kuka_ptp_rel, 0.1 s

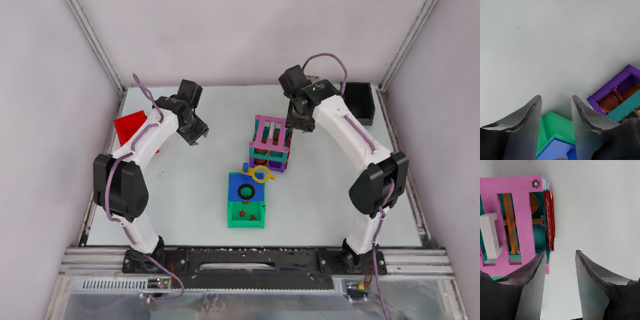R joints 28 106 107 -68 19 37, 375 -147 218, 49 -12 -86, -22 -98 2, 30. L joints -18 101 87 -54 -10 -59, 378 178 160, 41 4 -91, 62 -74 25, 29. Camera -174 13 968, 50 3 -87, 1 -100 -3

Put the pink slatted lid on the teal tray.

R: PTP_REL {A1 -0.89, A2 -1.04, A3 -1.44, A4 0.55, A5 -0.44, A6 -0.81}
R: GRIP(30.0)
L: GRIP(30.2)
